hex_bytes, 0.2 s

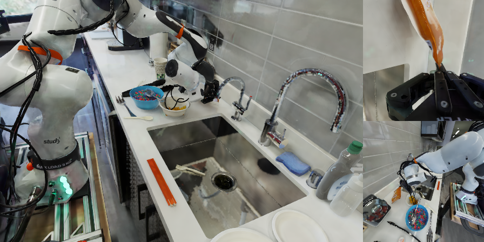R 217 517 1011, 68 57 46, 49 -82 30, 2. Camera 609, 4 55 83, 100 -7 0

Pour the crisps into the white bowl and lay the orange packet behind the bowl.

8017FA803800800800FE6
